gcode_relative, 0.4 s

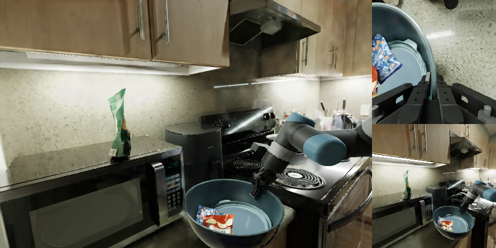R 526 -76 105, 37 27 -89, 0 -96 -29, 6. Camera 171 466 450, 81 -57 -14, -58 -81 -5

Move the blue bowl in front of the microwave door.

G91 G1 X-24.6 Y0.1 Z30.2 A0.0 B0.0 C0.0 S0.4
